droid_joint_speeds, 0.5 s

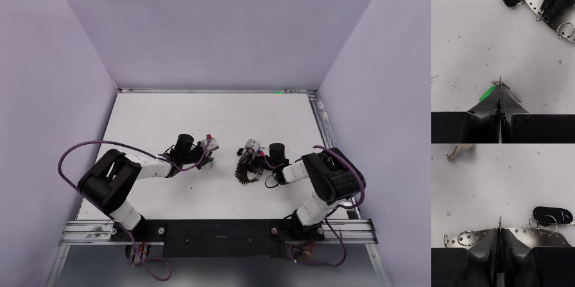R joints 16 98 22 43 -44 -21, 287 -110 24, 39 83 -39, 90 -44 -4, 2. L joints -34 96 38 25 25 17, 296 27 52, 38 -77 -51, -90 -43 -1, 2. Camera -110 11 854, 52 -1 -86, -1 -100 0

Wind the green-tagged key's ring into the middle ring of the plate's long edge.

[-0.07, 0.01, 0.18, -0.37, -0.24, -0.27, 1.00, 0.11, 0.34, 0.52, -0.47, 0.58, 0.47, 1.00]
